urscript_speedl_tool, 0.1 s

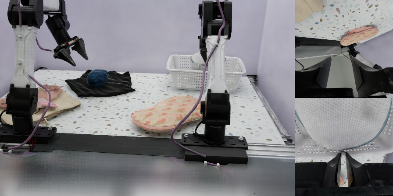R 267 411 1429, 12 92 37, 99 -7 -15, 13. L -260 360 1271, 48 84 -24, 74 -25 62, 51. Camera 547, 0 37 93, 100 -1 0

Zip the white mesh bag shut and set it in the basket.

speedl(in_tool([-0.007, 0.000, 0.031, -0.02, -0.14, 0.03]), a=5) # right
rq_move(255) # right
speedl(in_tool([0.000, 0.000, 0.000, 0.00, 0.00, 0.00]), a=5) # left
rq_move(101) # left
